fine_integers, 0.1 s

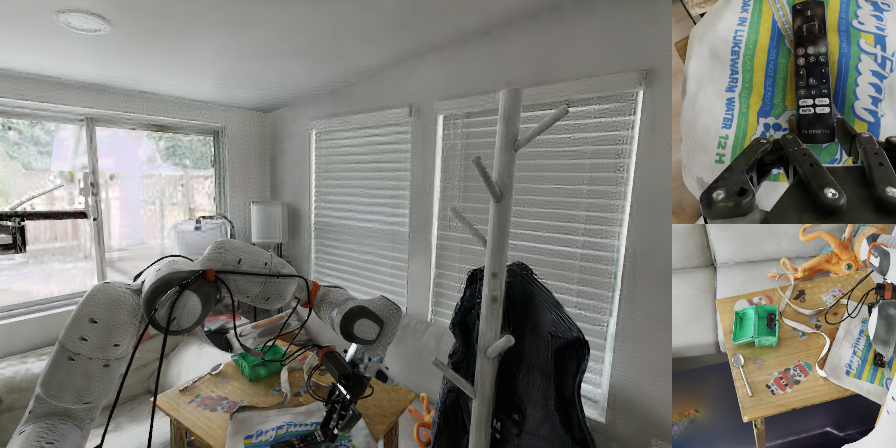R 506 -163 30, -45 18 -88, 38 93 0, 44. Camera -56 -727 635, 71 69 -12, 70 -71 2
50574,-16267,2998,-5110,-25965,-1265,4363

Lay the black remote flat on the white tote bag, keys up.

50858,-16161,2374,-5466,-26074,-1368,5412
